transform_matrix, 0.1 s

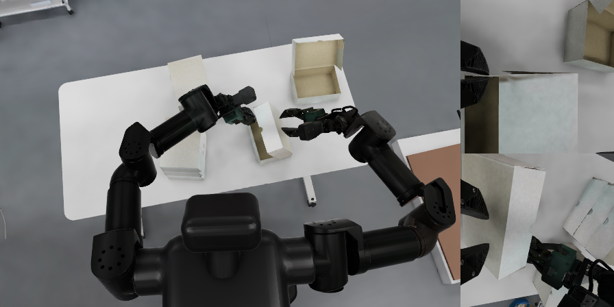R 461 -228 167, 32 61 -72, 85 15 51, 35. L 535 -133 51, 10 -58 -81, -99 -17 0, 3. Camera 4 -26 1320, 30 -1 -95, -7 -100 -1
right matrix: -0.421 0.848 0.323 0.461 0.774 0.150 0.615 -0.228 0.473 0.509 -0.719 0.167; gripper: 0.035
left matrix: 0.139 -0.985 0.101 0.535 -0.795 -0.172 -0.582 -0.133 0.591 0.000 -0.807 0.051; gripper: 0.003

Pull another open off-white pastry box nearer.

right matrix: -0.421 0.848 0.321 0.458 0.774 0.152 0.615 -0.219 0.473 0.507 -0.721 0.163; gripper: 0.034
left matrix: 0.138 -0.985 0.099 0.534 -0.795 -0.170 -0.582 -0.128 0.590 0.002 -0.807 0.059; gripper: 0.016
